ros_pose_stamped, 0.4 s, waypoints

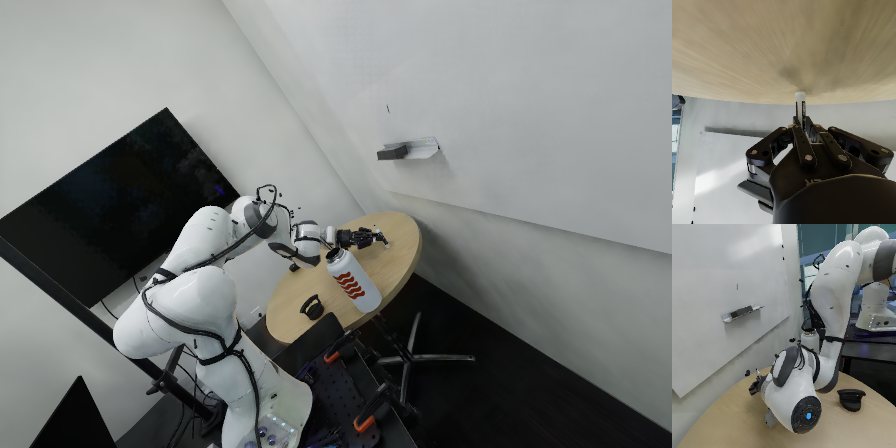R 521 511 59, 77 -47 -43, 52 86 0, 16. Camera 251 -608 654, 13 92 -36, 78 -32 -54
pose: {position: {x: 0.5207, y: 0.5106, z: 0.0586}, orientation: {x: 0.226, y: 0.815, z: -0.143, w: 0.515}}
gripper: {position: 0.0161}

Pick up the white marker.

pose: {position: {x: 0.5217, y: 0.5132, z: 0.0557}, orientation: {x: 0.225, y: 0.819, z: -0.141, w: 0.509}}
gripper: {position: 0.0001}
